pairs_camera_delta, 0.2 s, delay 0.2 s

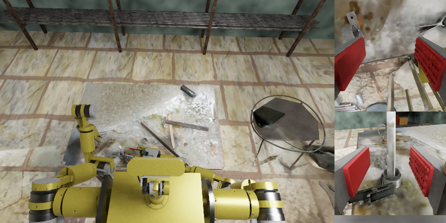R -245 265 1339, -94 -9 33, 26 -79 55, 45. L -453 191 1292, -2 56 83, 97 20 -12, 56. Camera 1363, 2 -56 -83

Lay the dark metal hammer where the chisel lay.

R: position x=+3 y=-6 z=+1 rotation rx=-0.3 ry=+0.1 rz=+0.4 grip=+2 | L: position x=+0 y=+0 z=+0 grip=+2
